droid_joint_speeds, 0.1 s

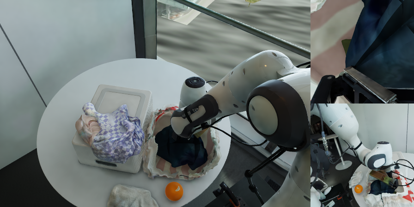R joints -19 14 10 -140 -7 156 -16, 486 -74 85, 2 -2 -100, -22 98 -2, 88. Camera 60 336 969, 56 -33 -76, -51 -86 0

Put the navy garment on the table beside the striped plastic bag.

[0.04, -0.06, 0.00, -0.07, -0.40, 0.15, -0.22, 0.00]
